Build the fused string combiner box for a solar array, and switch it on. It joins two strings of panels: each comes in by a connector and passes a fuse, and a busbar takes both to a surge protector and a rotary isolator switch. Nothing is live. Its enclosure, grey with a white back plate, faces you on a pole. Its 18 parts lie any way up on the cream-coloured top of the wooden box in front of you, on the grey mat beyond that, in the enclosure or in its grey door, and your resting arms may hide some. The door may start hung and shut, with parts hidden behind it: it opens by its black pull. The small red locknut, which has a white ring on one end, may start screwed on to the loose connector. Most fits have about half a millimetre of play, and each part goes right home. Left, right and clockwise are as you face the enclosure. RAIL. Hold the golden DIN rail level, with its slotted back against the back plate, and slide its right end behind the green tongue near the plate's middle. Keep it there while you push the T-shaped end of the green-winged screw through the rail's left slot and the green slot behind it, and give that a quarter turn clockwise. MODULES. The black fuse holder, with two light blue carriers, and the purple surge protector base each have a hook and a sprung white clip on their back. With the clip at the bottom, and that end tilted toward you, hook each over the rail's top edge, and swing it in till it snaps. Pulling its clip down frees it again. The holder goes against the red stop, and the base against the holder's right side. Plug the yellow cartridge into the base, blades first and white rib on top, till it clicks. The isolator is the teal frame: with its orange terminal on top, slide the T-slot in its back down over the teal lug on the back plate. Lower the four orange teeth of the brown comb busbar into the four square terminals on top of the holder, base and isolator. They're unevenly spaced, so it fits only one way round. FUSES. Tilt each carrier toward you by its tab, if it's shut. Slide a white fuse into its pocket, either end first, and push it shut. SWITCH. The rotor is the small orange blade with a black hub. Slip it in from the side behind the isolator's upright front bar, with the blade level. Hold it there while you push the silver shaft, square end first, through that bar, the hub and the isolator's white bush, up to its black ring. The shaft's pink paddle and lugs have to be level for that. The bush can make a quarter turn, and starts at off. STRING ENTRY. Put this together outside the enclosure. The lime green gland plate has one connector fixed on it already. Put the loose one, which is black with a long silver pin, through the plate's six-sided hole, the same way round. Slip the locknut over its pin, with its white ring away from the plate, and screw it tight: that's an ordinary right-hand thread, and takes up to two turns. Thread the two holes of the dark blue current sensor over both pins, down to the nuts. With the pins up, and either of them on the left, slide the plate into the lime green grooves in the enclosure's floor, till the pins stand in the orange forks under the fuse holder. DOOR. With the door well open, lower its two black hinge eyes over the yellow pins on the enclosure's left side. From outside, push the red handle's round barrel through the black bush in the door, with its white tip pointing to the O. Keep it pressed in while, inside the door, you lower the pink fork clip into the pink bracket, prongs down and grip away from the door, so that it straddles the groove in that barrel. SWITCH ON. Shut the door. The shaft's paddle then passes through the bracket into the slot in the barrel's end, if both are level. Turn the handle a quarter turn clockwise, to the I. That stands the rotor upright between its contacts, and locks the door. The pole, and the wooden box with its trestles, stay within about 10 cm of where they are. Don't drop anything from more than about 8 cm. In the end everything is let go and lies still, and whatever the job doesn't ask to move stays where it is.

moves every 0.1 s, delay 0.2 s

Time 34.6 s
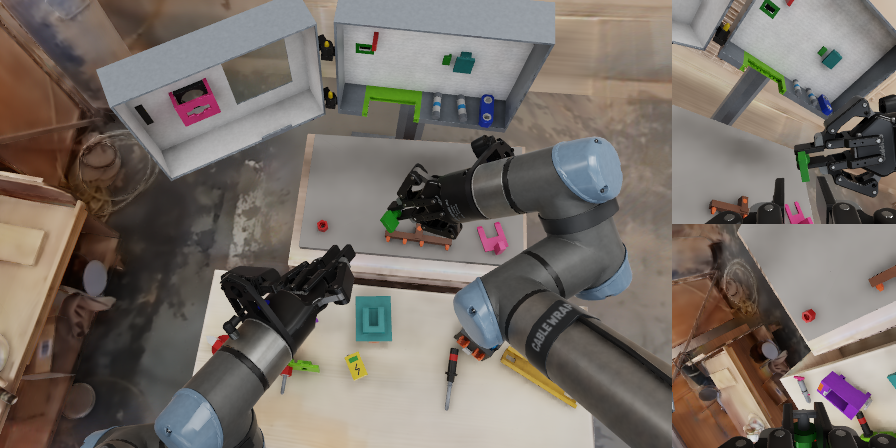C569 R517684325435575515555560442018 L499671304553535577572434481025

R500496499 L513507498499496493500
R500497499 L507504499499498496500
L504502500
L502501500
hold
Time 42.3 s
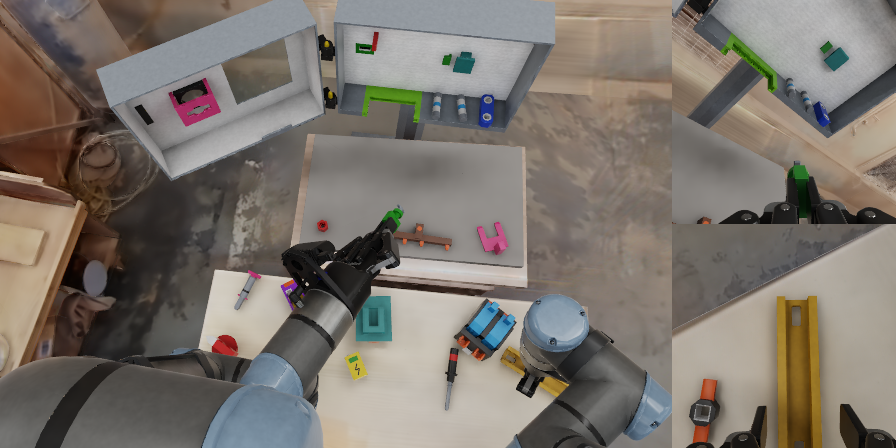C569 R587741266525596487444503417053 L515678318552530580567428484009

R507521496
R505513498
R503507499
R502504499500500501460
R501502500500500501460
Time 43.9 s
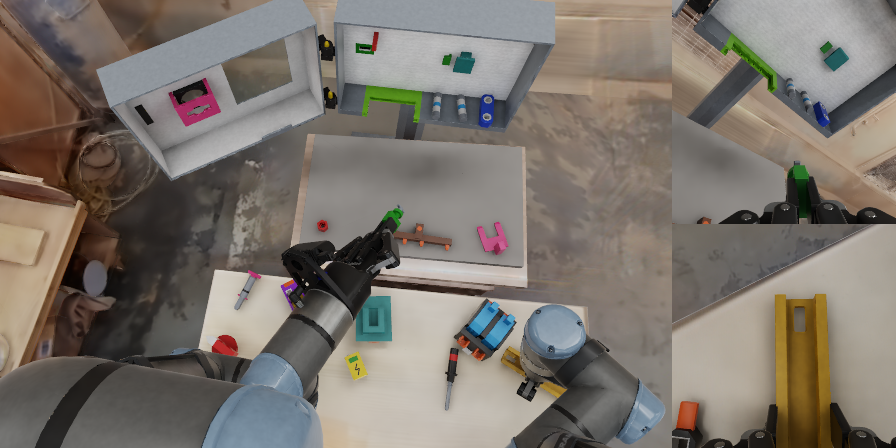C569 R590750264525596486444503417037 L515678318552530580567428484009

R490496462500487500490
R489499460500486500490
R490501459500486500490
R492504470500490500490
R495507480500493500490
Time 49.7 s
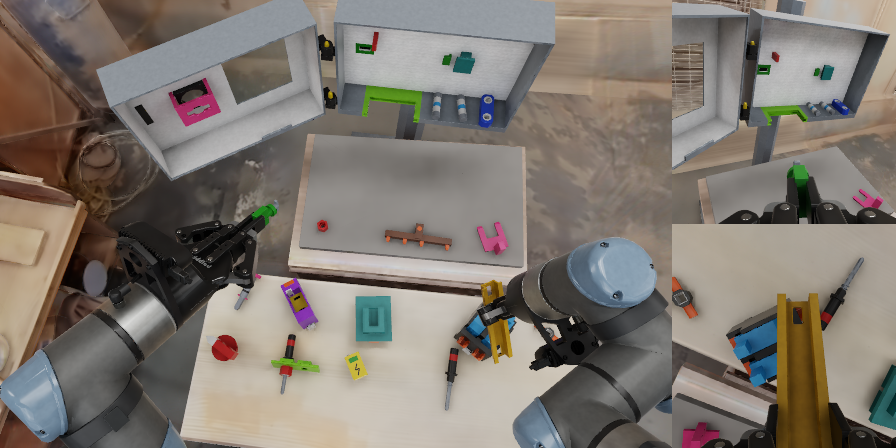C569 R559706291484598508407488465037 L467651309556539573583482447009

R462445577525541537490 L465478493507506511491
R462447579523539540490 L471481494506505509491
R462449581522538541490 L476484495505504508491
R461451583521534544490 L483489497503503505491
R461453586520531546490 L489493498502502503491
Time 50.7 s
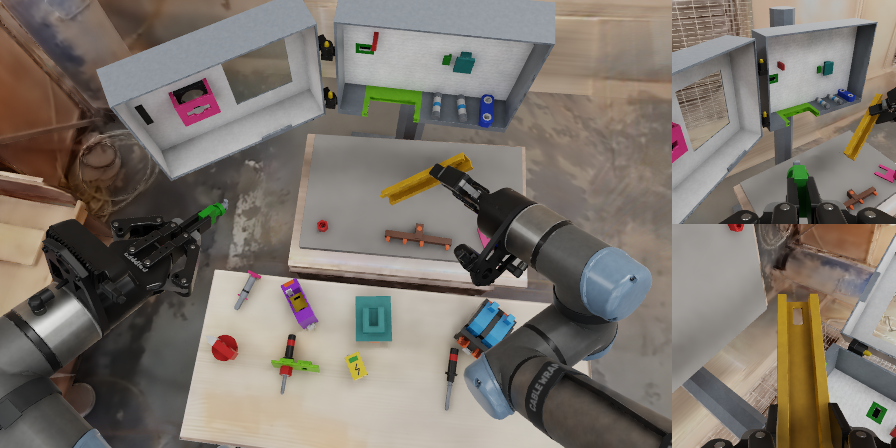C569 R533676341449546573443418511037 L453643306556541572579500439009

R471472590515515547490
R482481581511511535490
R491487573508507524490
R498493557505504514490
R503496544503502507490
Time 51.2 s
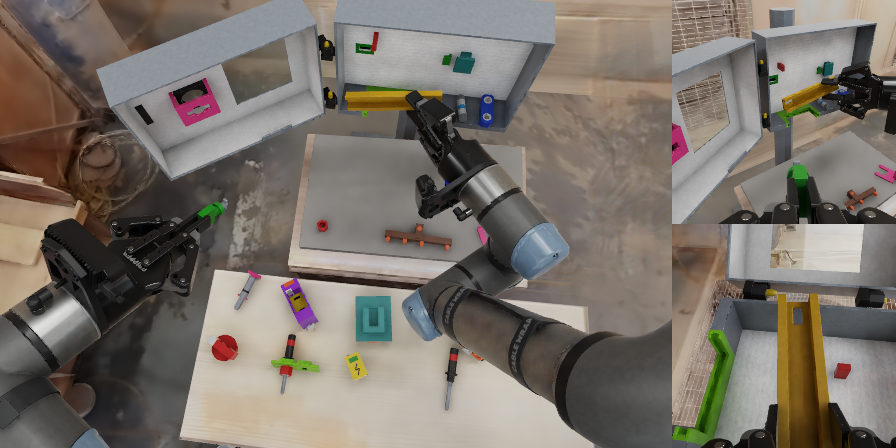C569 R523666369450507586491400503037 L452642306556541572579500439009

R503498528501501504490
R503499517
R502500509
R501500505
R501501502
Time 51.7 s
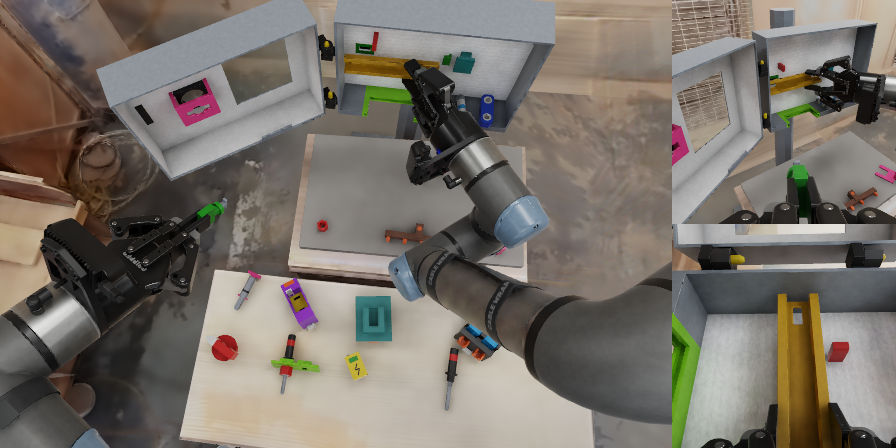C569 R523665381452500588500400500037 L452642306556541572579500439009

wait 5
R500500501
hold
R501500503
R501499505
R501499506501499500490
R501499507
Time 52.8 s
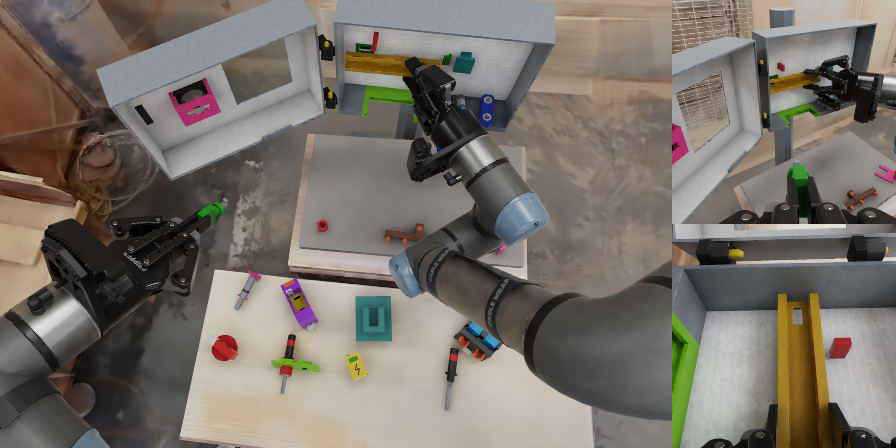C569 R523665382452500588501400500037 L453642306556541572579500439009

R502500507
R502500506
R502500506
R501500505
R501500504
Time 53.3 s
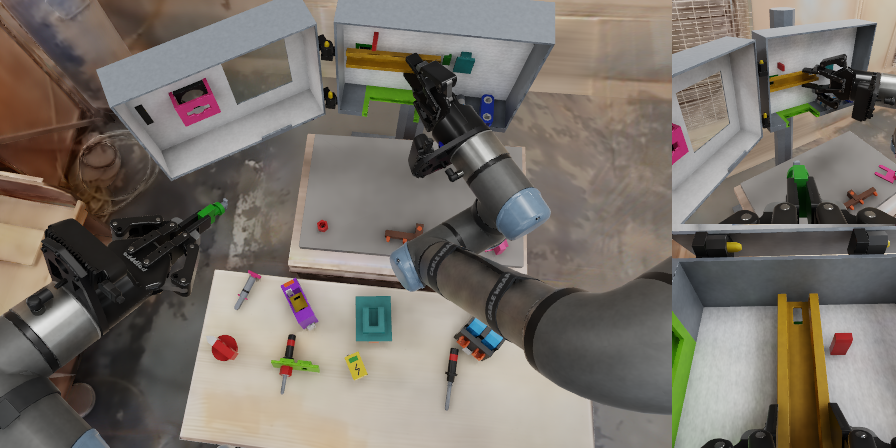C569 R523665384452499587501400500037 L453642306556541572579500439009

R501500504
R501500504
R501499503
R501499503
R502499503
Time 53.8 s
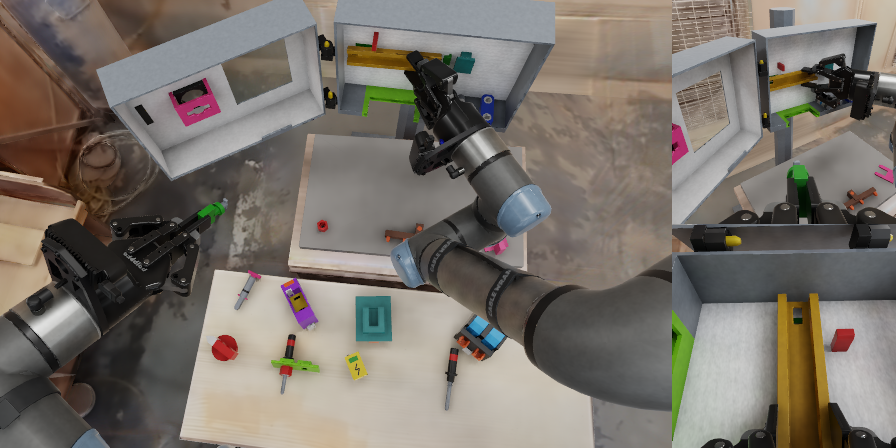C569 R524665385451499587501400500037 L453642306556541572579500439009

R502500503
R503500502
R503500501
R503500501500501499490
R504500501
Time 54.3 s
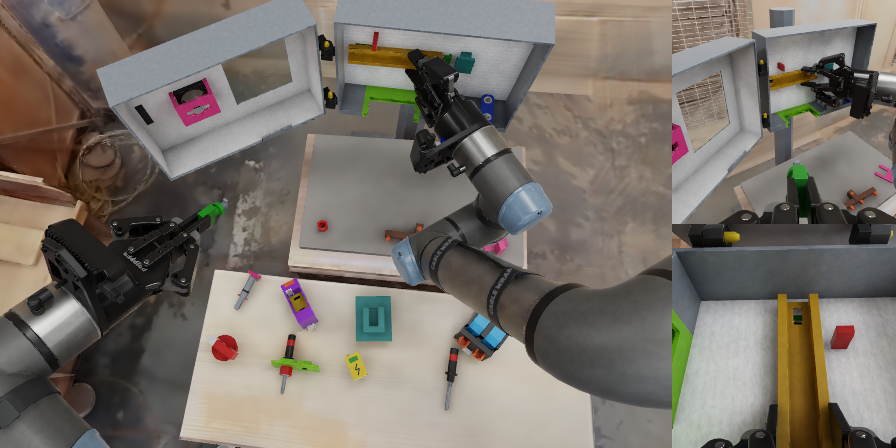C569 R524665386451499587501400500037 L453642306556541572579500439009

R504500501
R504500501
R503499501
R503499501
R503498501
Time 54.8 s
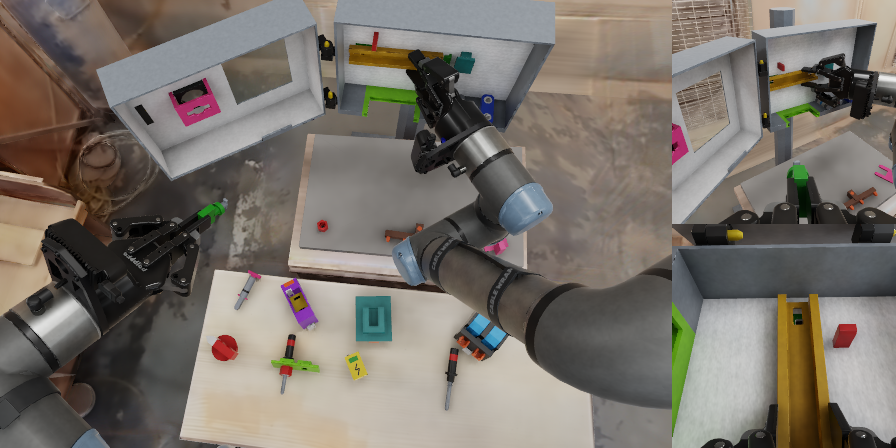C569 R525666386452500588500400500037 L453642306556541572579500439009

R502498501
R502498501
R502498501
R502498501
R503498501
R503498501
R504498500500502500490
R505498500
R506498500
R500500500500500500490
hold
R499500501
hold
R499499501
R498499501
R498498501500501501490
R498498501
R498497501
R498497501
R499497501
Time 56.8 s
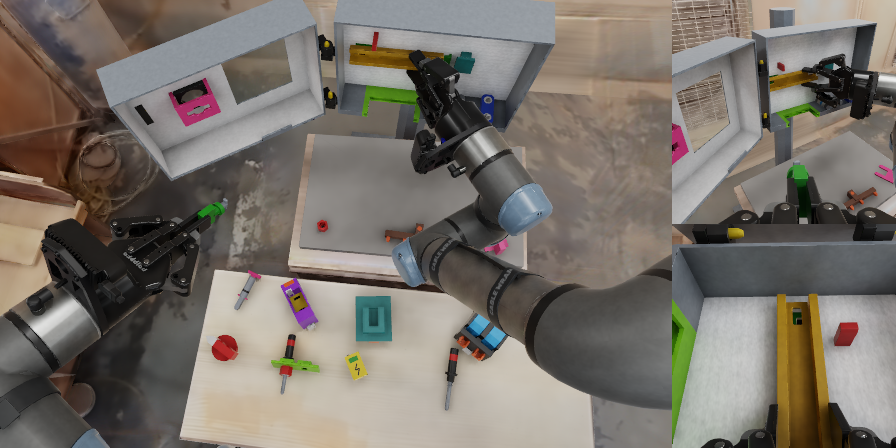C569 R525666386452500588501400500037 L453642306556541572579500439009

R499497500
R499498500
R499498500
R499498500
R499498500
R500498500
R500497500
R500498500
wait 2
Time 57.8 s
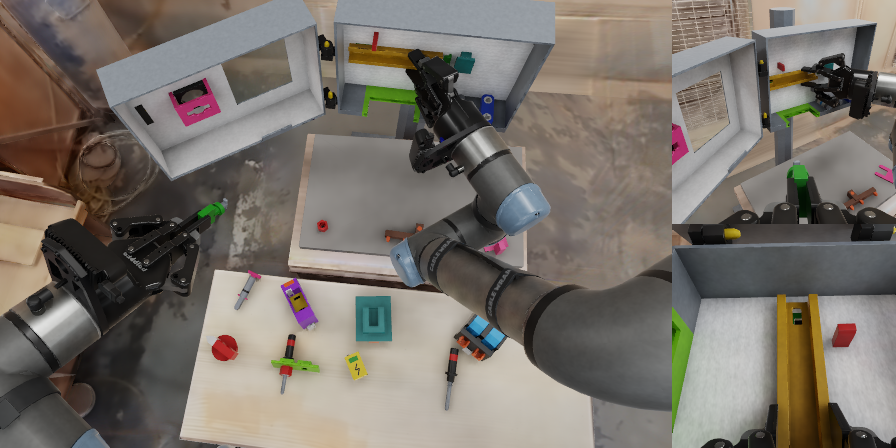C569 R524665386453500588501400500037 L453642306556541572579500439009

hold
R501500500
R502500500
R503500500
R504501500500501500490
R505501500
R505501500
R506501501
R505501501500502500490
R505501500
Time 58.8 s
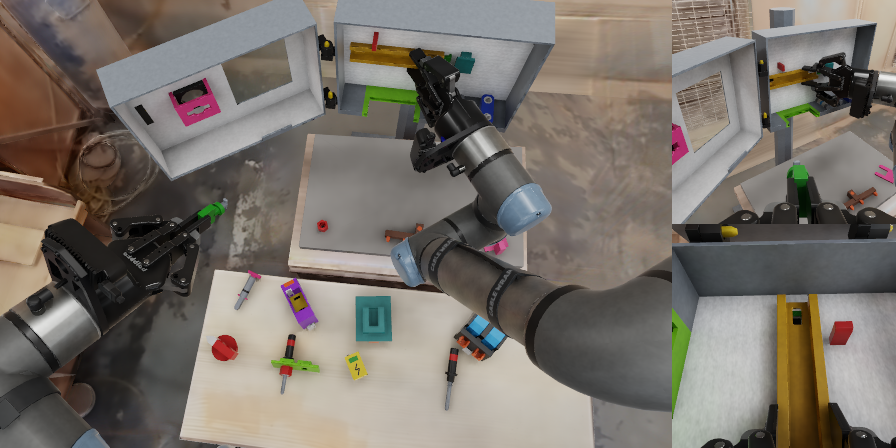C569 R525665386453499588501400500037 L453642306556541572579500439009

R506501500
R506501500
R506501500
R506501500
R506501500
R505501500
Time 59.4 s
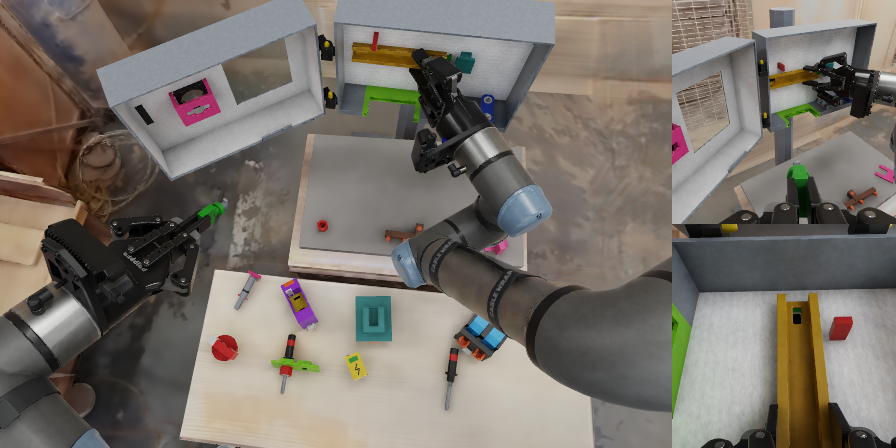C569 R526665386454499589501400500037 L453642306556541572579500439009

R505501500
R505501500
R505501500
R504501500
R503501501
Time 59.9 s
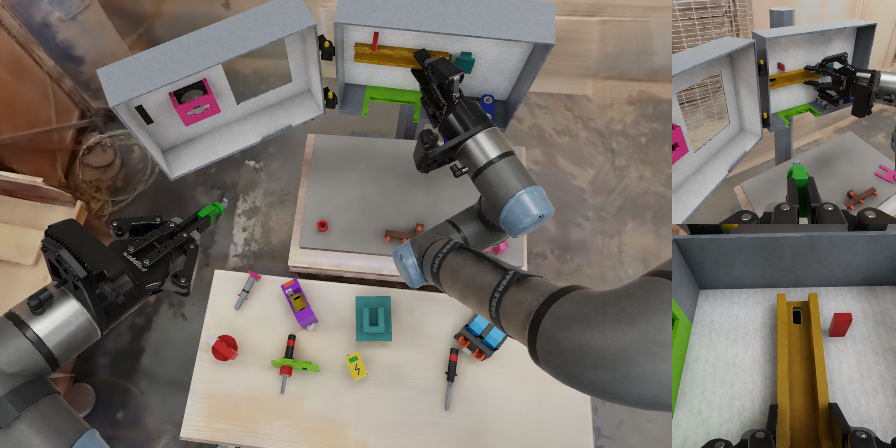C569 R527665386454499589501400500037 L453642306556541572579500439009

R503500501
R503500501
R503500501
R503501501
R503501501
R503501501
R503500501 L502500502500499499491
R503500501 L503500505499499497491
R503500501 L507500509499497494491
R503501501 L510500512498496491491
R503501501 L513500515497495489491
R503501501 L516500517497494487491
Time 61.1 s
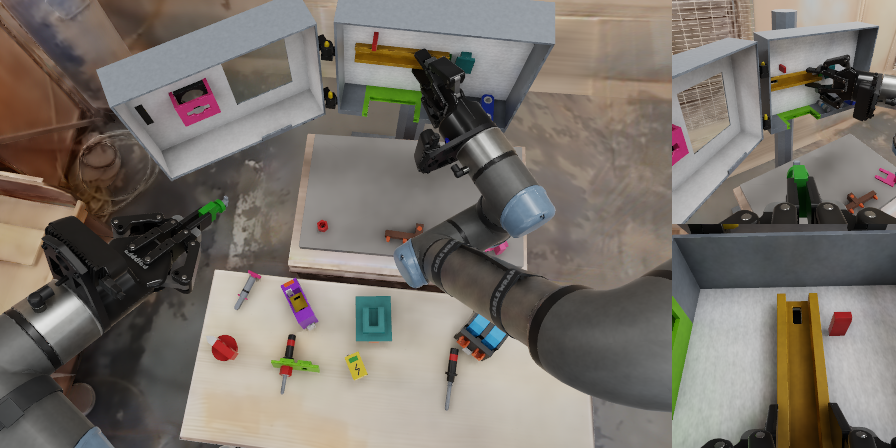C569 R527665386454499589501400500037 L453642307556540573580498440009

R503500501 L518500520497493485491
R503500501 L520500521497493483491
R503500501 L521500523496492482491
R503501501 L522499523496492482491
R503501501 L523499524496492481491
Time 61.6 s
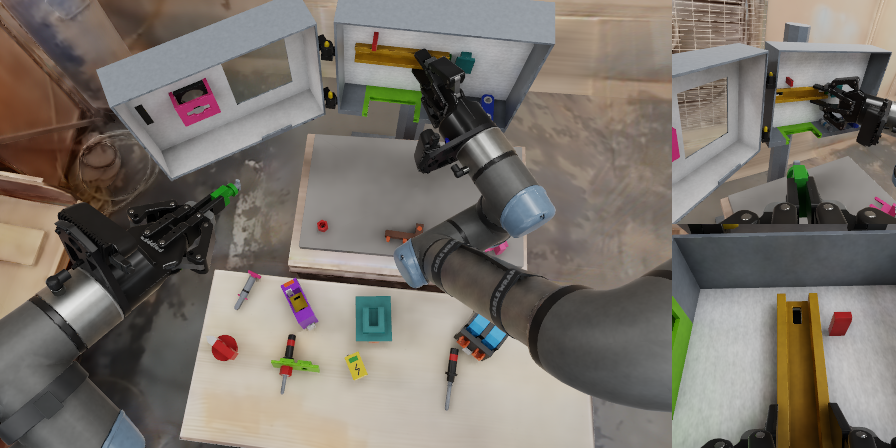C569 R527665386454499589501400500037 L457642313556534575583485446009

R503501501 L523500524496492481491
R503500501 L524500525496491480491
R503500501 L524500526496491480491
R503500501 L525500529496490478491
R503500501 L526501530495490477491
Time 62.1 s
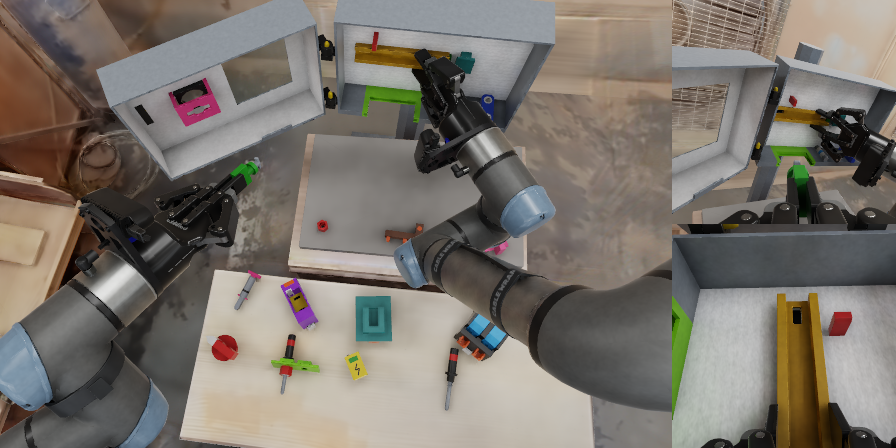C569 R527665386454499589501400500037 L464641321555526579582465455009

R503501501 L529503534495489475491
R503501501 L531505536494488473491
R503501501 L535509541494486469491
R503500501 L538512545493485466491
R503500501 L542519550492483462491
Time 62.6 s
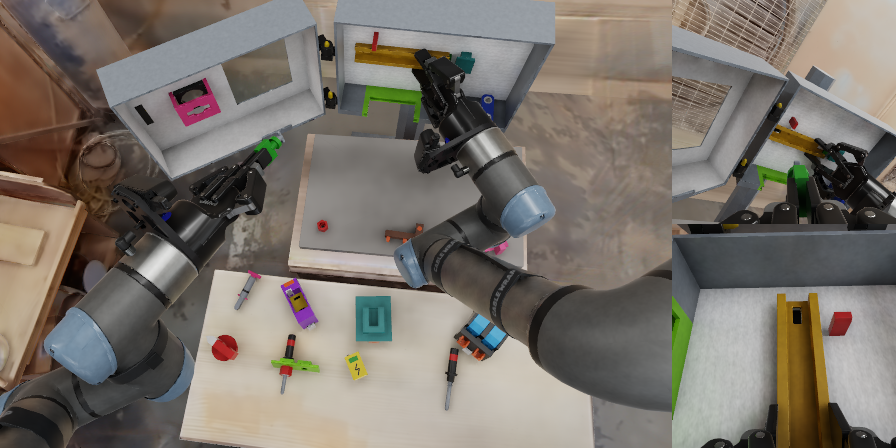C569 R527665386454499589501400500037 L471642330551518584576445465009

R503500501 L546524555492481458491
R503500501 L549531558491480456491
R503501501 L550537559491480455491
R503501501 L548540556492481456491
R503501501 L546541553492482459491
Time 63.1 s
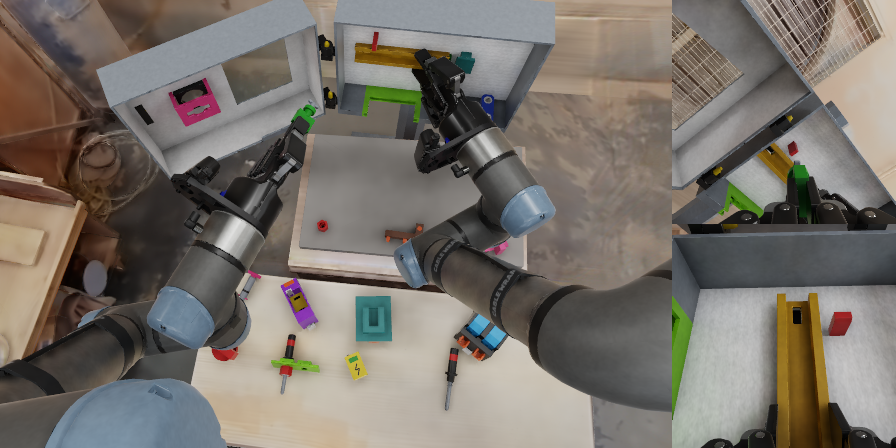C569 R527665386454499589501400500037 L485649348538506592550415485009

R503500501 L541538548493483463491
R503500501 L538535545493485467491
R503500501 L532529542495488473491
R503501501 L527524541496490478491
R503501501 L520517539497493485491
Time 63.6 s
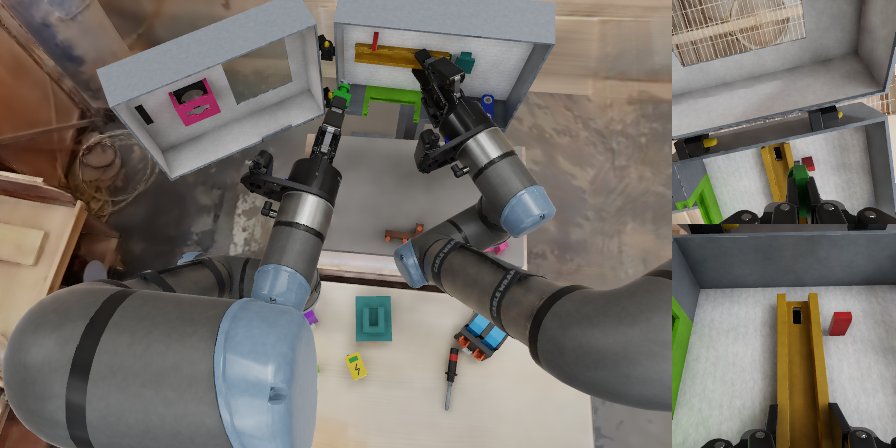C569 R527665386454499589501400500037 L496659363524501597517402496009

R503501501 L515511537498495490491
R503500501 L511507533498497495491
R503500501 L508504529499499497491
R503500501 L505502523
R503501501 L503502517
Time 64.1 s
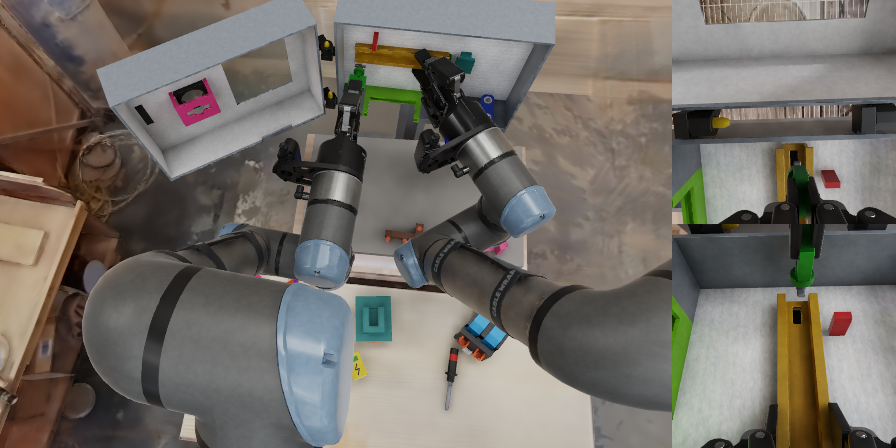C569 R527665386454499589501400500037 L502664374517500599502400500009

R503501501 L502501511
R503501501 L501501507
R503500501 L500501504
R503500501 L500501502
R503500501
